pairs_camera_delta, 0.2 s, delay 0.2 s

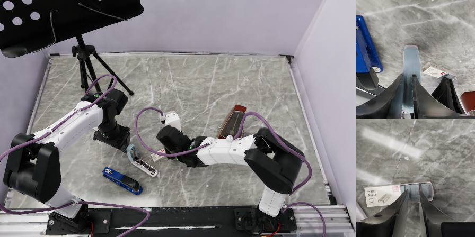R -30 105 1011, -32 -19 93, 91 -32 25, 18. L -188 103 945, -2 52 86, 44 -76 47, 13. Camera 952, 2 -53 -85

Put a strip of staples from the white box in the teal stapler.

R: position x=+1 y=+7 z=+8 rotation rx=-1.0 ry=+0.8 rz=+0.7 grip=-1 | L: position x=+0 y=+0 z=+0 grip=-1
